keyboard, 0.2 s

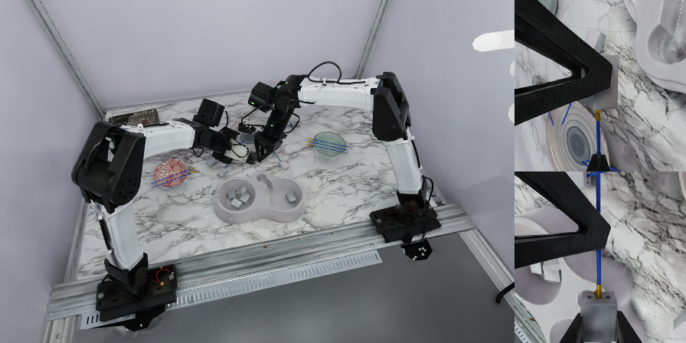R 16 663 561, -34 91 -24, 50 39 77, 23. L -44 667 587, 61 72 33, -41 64 -65, 1. Camera 768, 0 80 60, 100 0 0

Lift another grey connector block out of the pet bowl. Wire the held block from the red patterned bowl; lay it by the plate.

R> r1 s1 x14 L> d5 s3 e1 x1
